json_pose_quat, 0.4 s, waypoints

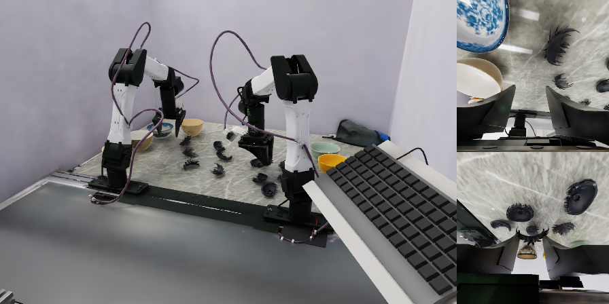R 234 -147 80, -3 -3 -100, 100 -3 -2, 55. L 360 299 77, 13 4 -99, 18 -98 -2, 71. Camera -875 -388 592, 87 30 -40, 32 -95 0
{"right": {"position": [0.234, -0.147, 0.080], "rotation": [0.003, 0.717, 0.697, -0.021], "gripper": 0.055}, "left": {"position": [0.360, 0.299, 0.077], "rotation": [0.015, -0.994, -0.088, -0.066], "gripper": 0.071}}

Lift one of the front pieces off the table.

{"right": {"position": [0.209, -0.140, 0.083], "rotation": [0.002, 0.727, 0.687, -0.001], "gripper": 0.049}, "left": {"position": [0.409, 0.269, 0.074], "rotation": [0.009, -0.993, -0.040, -0.113], "gripper": 0.069}}
